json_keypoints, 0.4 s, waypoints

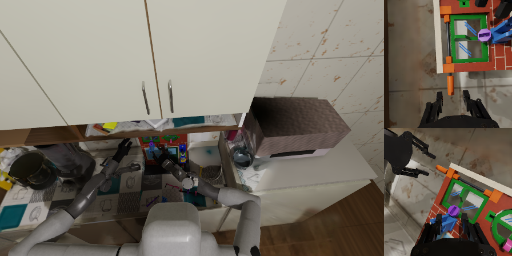R 530 146 290, 67 72 20, 60 -68 42, 34. L 550 286 350, 94 -34 1, 0 -2 -100, 36. Camera -78 -32 1231, 63 -2 -77, -1 -100 2
{"right": {"points": [449.8, 60.3, 266.0, 513.6, 164.7, 279.0, 546.1, 127.9, 302.0]}, "left": {"points": [437.6, 327.1, 349.1, 550.3, 285.2, 321.9, 550.1, 286.3, 378.4]}}

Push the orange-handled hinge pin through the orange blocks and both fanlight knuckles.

{"right": {"points": [450.0, 60.4, 266.2, 513.9, 164.7, 279.3, 546.2, 128.1, 302.1]}, "left": {"points": [458.0, 343.4, 351.8, 565.1, 289.7, 322.3, 565.7, 289.9, 379.5]}}
